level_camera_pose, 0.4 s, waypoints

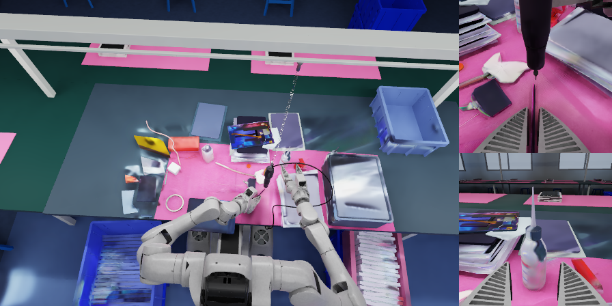R 325 1305 661, -8 35 93, 100 0 9, 68. L 156 1383 529, 49 72 50, 71 0 -70, 13. Camera 1400, 1 87 50, 100 -1 0
R581826415492535593600500509068 L539846382549572550571500430013

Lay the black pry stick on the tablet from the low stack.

R581826415492535593600500509070 L539846382549572549571500430000
